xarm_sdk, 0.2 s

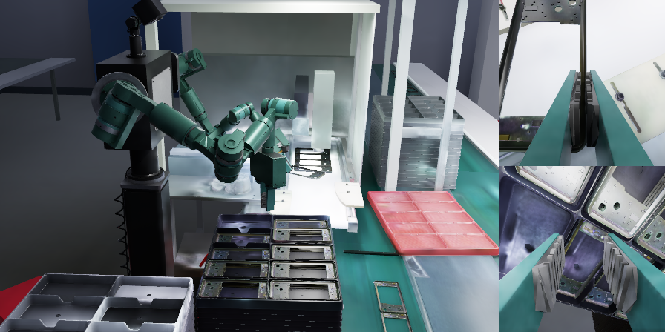R 421 -307 300, 1 -8 -100, 52 -85 7, 30. L 470 254 213, 58 -27 -77, -44 -90 -1, 5. Camera 517 -1775 961, -10 93 -34, 99 10 0
right.set_servo_cartesian([420.6, -307.4, 300.5, 175.7, 1.9, 31.1])
right.set_gripper_position(320)
left.set_servo_cartesian([469.7, 254.5, 213.3, -179.0, -39.9, -26.7])
left.set_gripper_position(50)

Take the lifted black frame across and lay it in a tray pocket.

right.set_servo_cartesian([433.5, -278.9, 315.5, 176.8, 1.9, 41.1])
right.set_gripper_position(324)
left.set_servo_cartesian([452.8, 200.7, 232.1, -179.5, -40.2, -37.9])
left.set_gripper_position(0)
